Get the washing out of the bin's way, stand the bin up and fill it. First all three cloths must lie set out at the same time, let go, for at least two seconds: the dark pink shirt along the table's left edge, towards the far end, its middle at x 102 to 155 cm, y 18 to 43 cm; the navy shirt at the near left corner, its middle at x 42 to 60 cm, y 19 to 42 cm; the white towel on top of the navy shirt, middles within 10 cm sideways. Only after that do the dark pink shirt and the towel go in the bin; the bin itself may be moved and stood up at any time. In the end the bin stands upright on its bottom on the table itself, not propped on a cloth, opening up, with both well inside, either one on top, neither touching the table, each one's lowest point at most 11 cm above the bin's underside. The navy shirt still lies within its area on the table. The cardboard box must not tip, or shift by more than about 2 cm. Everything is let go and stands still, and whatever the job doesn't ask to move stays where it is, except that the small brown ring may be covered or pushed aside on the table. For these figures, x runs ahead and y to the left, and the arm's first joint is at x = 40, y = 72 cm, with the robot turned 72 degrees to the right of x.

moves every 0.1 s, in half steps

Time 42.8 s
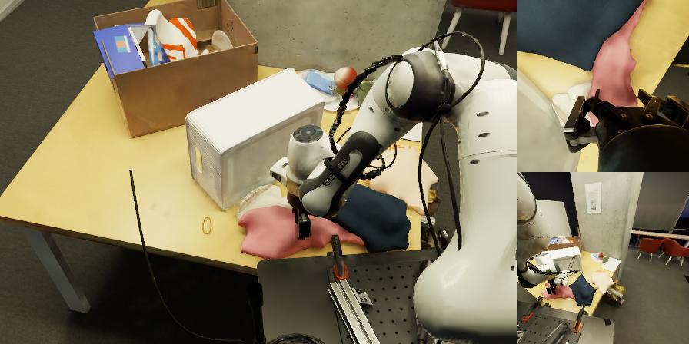C548 R525780449500600499508499400088e574623402

R444546503504510501500
R417534493506514501500
R401528484506516501500
R407528484506514501500
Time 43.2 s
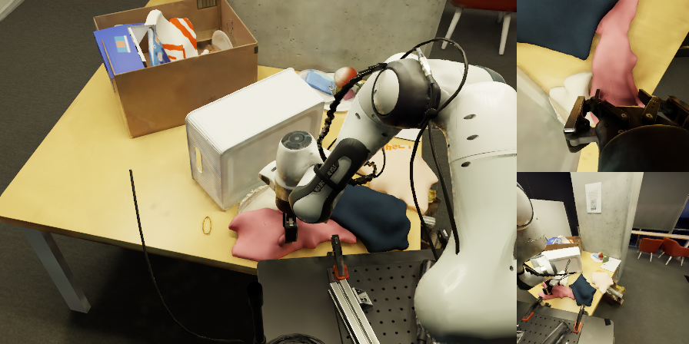C548 R516782447498600501503501400089e569626402

R407528486506516501500
R405526492506518501500
R417526496503516503500
R409526501505516503500
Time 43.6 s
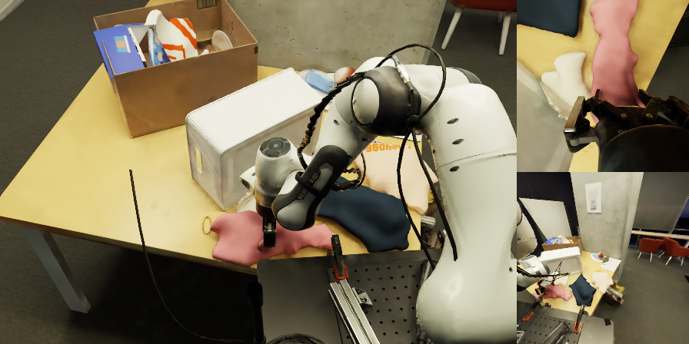C548 R503782445496600504497504400089e560627400

R406526504505518505500
R412528506505518505500
R407528511505518505500
R402528513505518505500
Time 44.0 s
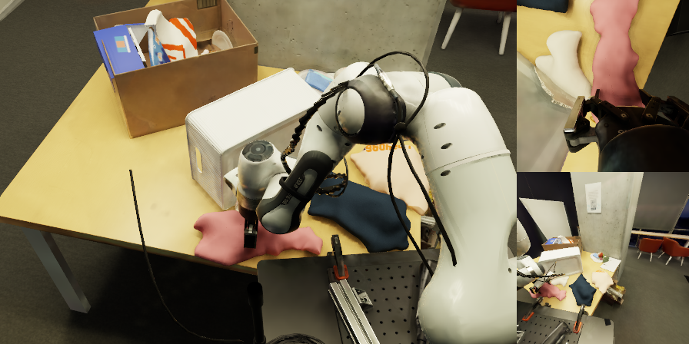C548 R491781445494600507491506401089e554629399

R410528515503516505500
R406530516505516505500
R405530520504516507500
R413532518503514505500
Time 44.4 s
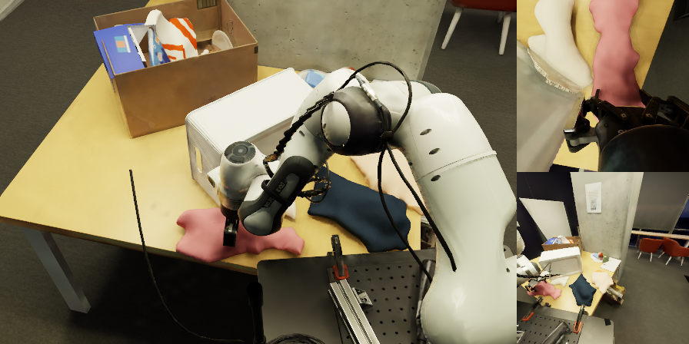C548 R478781447490599510486509401089e548633397

R409532521504514507500
R406532525504512507500
R414532523504512507500
R410532526506512510500
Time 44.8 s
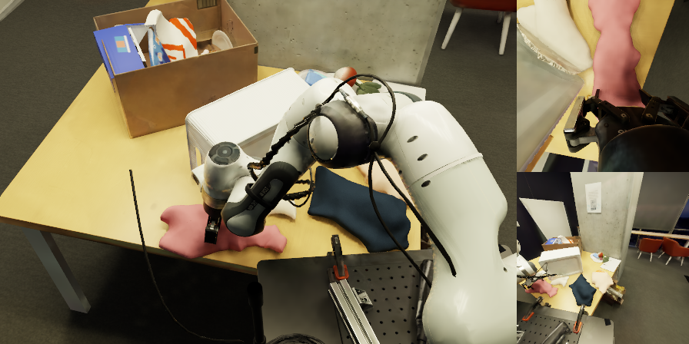C548 R466781450486598514482511402088e543638396

R405534527506510510500
R413534526506510510500
R409534528505510512500
R404534530507510512500
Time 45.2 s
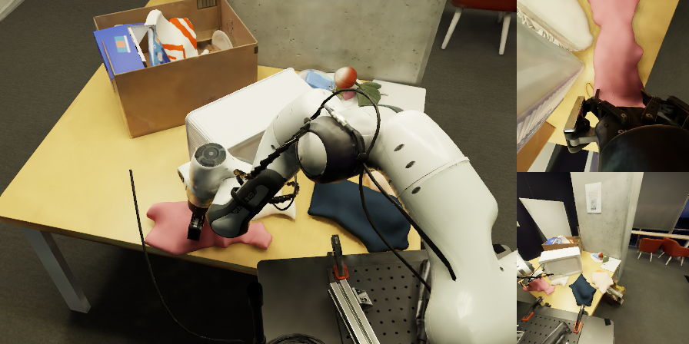C548 R455781453482597517480514403088e539643394

R413534528505508512500
R413534526505508512500
R422536524505508512500
R431536522504508509500
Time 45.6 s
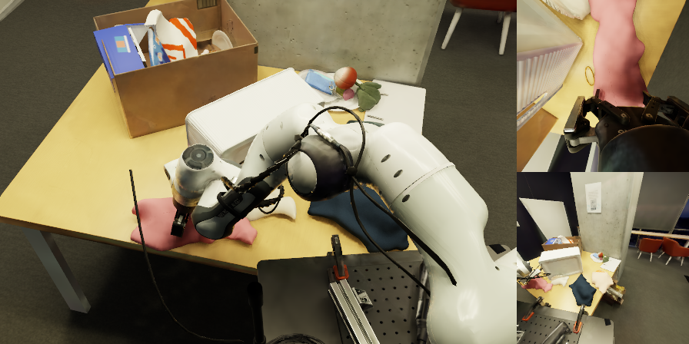C548 R442781458476594522478517404088e534652391

R440536520502508507500
R455536514501508504500
R466536512501506504500
R473536508
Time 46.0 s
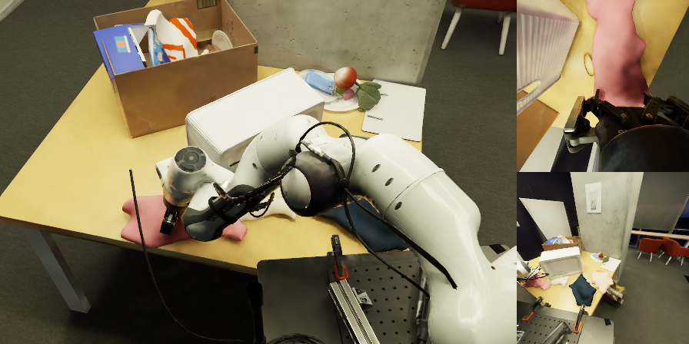C548 R435781460472593525476518405088e532658389

R478536507
R480534506498504500500
R483534504
R483536502498504500500
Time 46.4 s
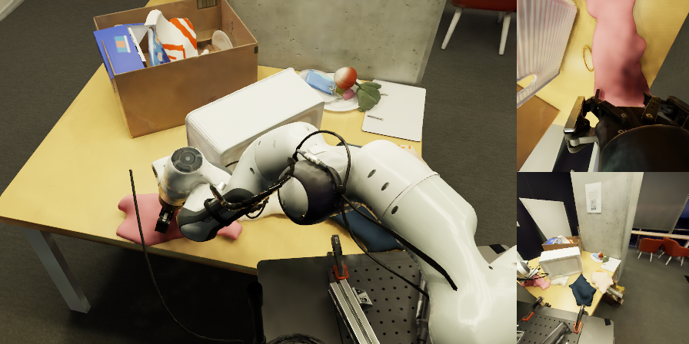C548 R432781462471592526474519405088e531662388

R485536501
R492536498
R499536498
R503536497
